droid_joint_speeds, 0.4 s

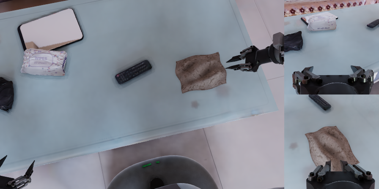R joints -147 -9 125 89 35 -28 -75, 482 -355 86, 25 52 -81, 92 -39 3, 24. L joints 139 -51 -112 -123 -56 30 48, 300 450 91, 74 -30 -60, -38 -92 -1, 97. Camera 183 50 960, 28 -6 -96, -21 -98 0

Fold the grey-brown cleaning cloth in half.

[0.06, -0.60, -0.08, -0.53, -0.26, 0.27, -0.34, 0.75, 0.00, 0.00, 0.00, 0.00, 0.00, 0.00, 0.00, 0.00]
